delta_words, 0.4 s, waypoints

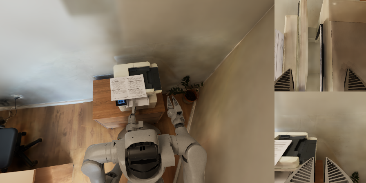R 233 1042 368, -9 37 92, 99 -1 10, 22. L -46 1246 374, 10 13 99, 1 99 -13, 120. Camera 1465, -2 93 38, 100 2 0

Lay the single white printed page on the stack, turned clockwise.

R up 1 tipleft 1 open 2 L left 1 up 1 near 1 tipaway 0 close 45
